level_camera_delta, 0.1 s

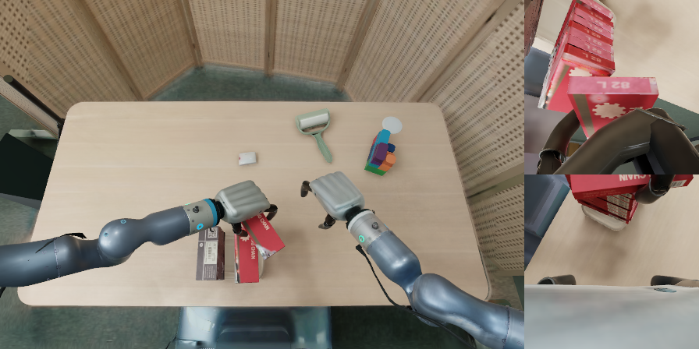R 119 661 162, -42 88 -21, -44 0 90, 74, tips -22 83 127, -37 144 137, -41 83 88, -49 72 69, -62 80 53. L -15 674 130, 32 82 -47, 83 -1 56, 56, tips 16 85 125, 32 130 140, 31 77 82, 45 70 68, 61 81 61. Camera 897, 0 93 36, 100 0 0

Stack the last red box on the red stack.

R500500500500500500508t500501500i500499500r500500500l500500500 L488503480499532500472t500500500i500500500
